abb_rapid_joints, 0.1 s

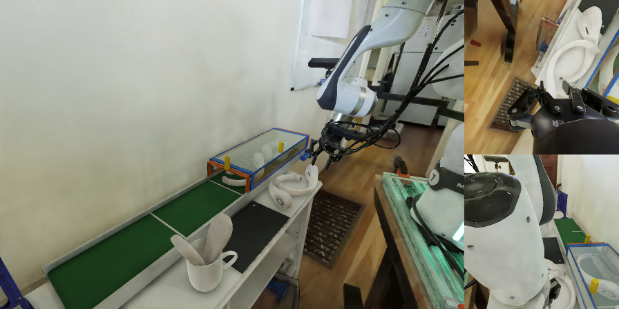R joints -80 29 25 -145 19 169 2, 281 -327 92, 20 16 -97, 95 19 23, 53. Camera 318 571 514, 33 -85 -42, -93 -36 0
MoveAbsJ [-80.4,28.8,24.8,-144.9,19.0,169.3,1.7], vmax, fine, tool0;
g_MoveTo 53.5;

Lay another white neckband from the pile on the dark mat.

MoveAbsJ [-80.1,30.5,24.5,-143.6,18.2,169.9,2.2], vmax, fine, tool0;
g_MoveTo 53.6;
